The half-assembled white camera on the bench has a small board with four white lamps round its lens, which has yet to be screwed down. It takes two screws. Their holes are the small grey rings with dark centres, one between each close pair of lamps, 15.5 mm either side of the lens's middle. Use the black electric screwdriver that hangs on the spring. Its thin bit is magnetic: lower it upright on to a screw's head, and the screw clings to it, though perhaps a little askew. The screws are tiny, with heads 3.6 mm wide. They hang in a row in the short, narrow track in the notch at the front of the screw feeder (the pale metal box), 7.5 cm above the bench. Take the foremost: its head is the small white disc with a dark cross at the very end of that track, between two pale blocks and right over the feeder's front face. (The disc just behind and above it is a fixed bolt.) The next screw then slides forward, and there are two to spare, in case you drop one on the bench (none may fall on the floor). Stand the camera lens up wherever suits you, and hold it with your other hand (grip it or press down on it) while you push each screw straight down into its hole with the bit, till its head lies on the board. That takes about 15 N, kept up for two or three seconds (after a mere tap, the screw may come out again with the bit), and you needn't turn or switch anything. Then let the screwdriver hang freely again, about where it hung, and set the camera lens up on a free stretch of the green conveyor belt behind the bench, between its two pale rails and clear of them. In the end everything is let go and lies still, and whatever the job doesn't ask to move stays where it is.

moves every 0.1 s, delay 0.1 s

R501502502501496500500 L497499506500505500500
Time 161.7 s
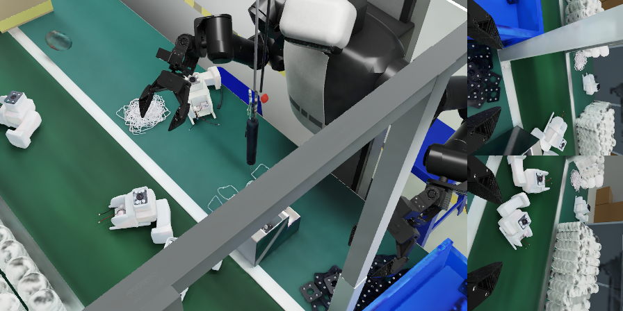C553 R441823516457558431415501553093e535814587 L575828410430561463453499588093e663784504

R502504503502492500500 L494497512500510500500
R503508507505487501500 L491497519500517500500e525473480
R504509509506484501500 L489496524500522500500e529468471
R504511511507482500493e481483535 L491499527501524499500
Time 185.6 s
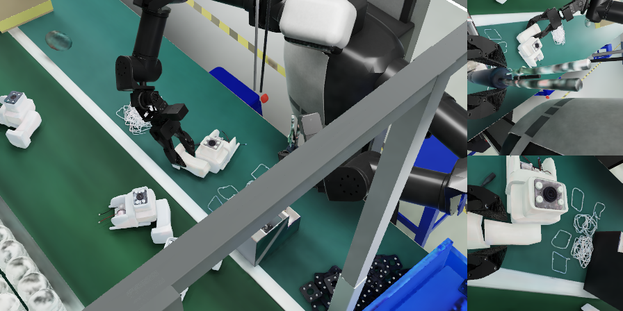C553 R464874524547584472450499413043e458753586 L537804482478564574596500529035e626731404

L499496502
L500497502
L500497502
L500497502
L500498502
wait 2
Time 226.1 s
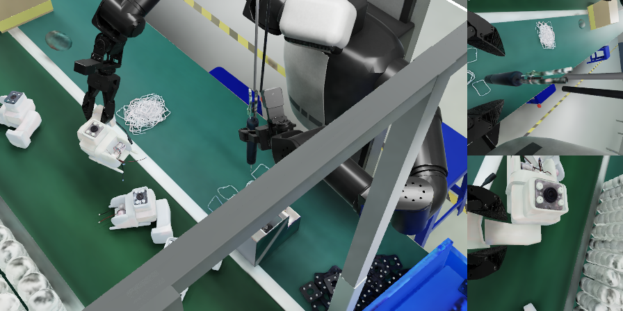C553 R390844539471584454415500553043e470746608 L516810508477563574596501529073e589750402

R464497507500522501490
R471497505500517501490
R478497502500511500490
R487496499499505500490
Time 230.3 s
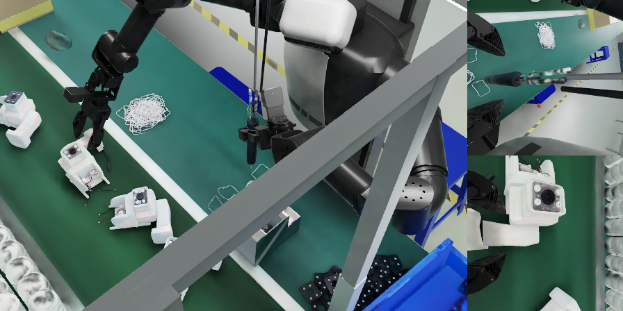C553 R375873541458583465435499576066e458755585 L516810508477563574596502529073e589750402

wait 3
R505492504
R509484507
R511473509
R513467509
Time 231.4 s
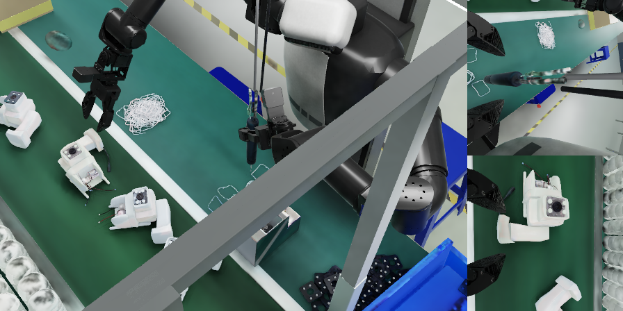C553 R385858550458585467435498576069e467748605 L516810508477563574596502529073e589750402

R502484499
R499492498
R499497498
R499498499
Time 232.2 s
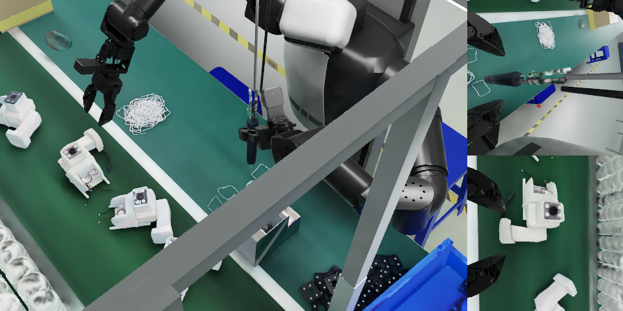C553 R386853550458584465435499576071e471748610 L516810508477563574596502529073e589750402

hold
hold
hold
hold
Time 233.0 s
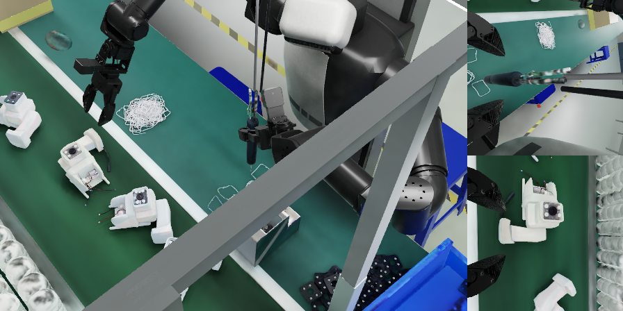C553 R386853550458584465435499576071e471748610 L516810508477563574596502529073e589750402

done
